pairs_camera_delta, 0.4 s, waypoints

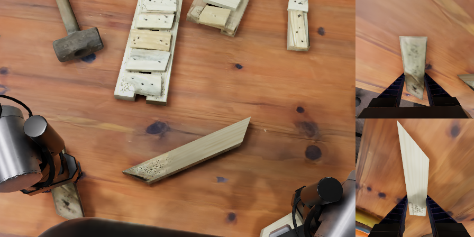R 270 213 819, 0 32 95, -46 -84 28, 45. L -253 145 842, 0 32 95, 94 -32 11, 51. Camera 863, 0 -32 -95

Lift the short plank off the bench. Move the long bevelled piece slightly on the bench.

R: position x=+0 y=-13 z=-41 rotation rx=-0.1 ry=+0.1 rz=+0.2 grip=-45 | L: position x=+0 y=-12 z=-37 rotation rx=+0.1 ry=-0.1 rz=+0.0 grip=-40
